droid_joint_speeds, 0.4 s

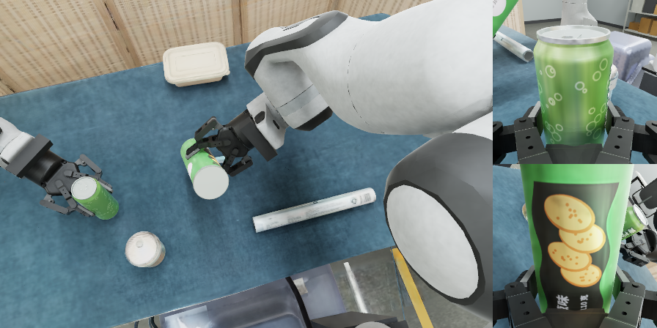R joints 12 23 -1 -124 71 107 119, 452 47 137, -28 86 -42, 52 50 69, 63. L joints 49 51 -31 -97 -13 78 99, 427 291 99, -61 -74 -29, -78 62 6, 53. Camera 165 -6 776, 39 -6 -92, -18 -98 -1

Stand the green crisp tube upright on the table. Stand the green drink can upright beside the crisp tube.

[0.01, -0.02, 0.04, -0.06, 0.18, 0.04, 0.14, 0.73, 0.00, 0.01, 0.00, 0.01, 0.00, 0.00, -0.01, 0.85]
